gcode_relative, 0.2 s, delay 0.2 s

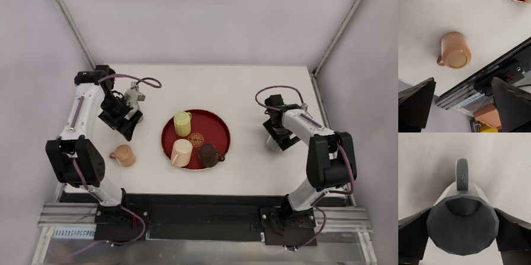R 307 -303 61, 23 -44 -87, -88 -47 1, 87. L 259 309 182, 3 -22 -97, -60 -79 16, 85. Camera -181 16 939, 50 1 -86, 2 -100 0

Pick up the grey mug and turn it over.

T1 G91 G1 X-0.9 Y0.2 Z0.1 A0.0 B0.0 C0.0 S49.5
T2 G91 G1 X0.3 Y0.0 Z0.0 A0.0 B0.0 C0.0 S86.6
